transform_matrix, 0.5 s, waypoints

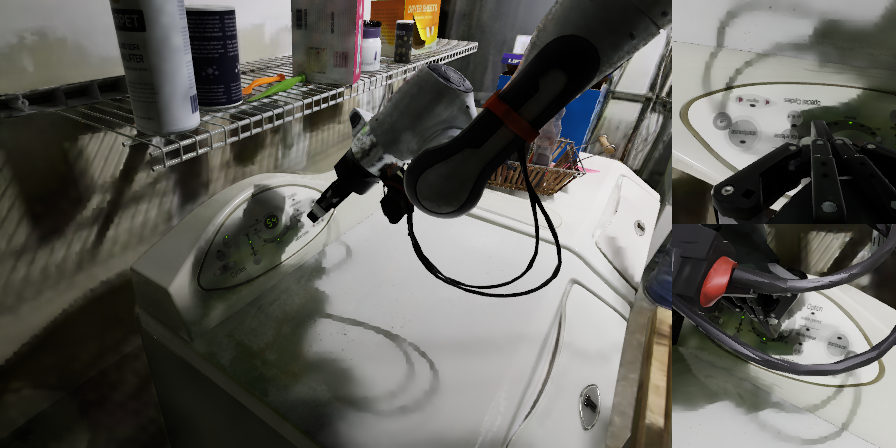R 697 139 106, 57 11 -81, -19 98 0, 0. Camera 278 675 498, 49 -71 -51, -80 -59 5
matrix: -0.797 -0.186 0.575 0.697 -0.150 0.983 0.110 0.139 -0.585 0.002 -0.811 0.106; gripper: 0.000

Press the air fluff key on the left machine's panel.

matrix: -0.796 -0.187 0.576 0.709 -0.151 0.982 0.111 0.132 -0.586 0.002 -0.810 0.076
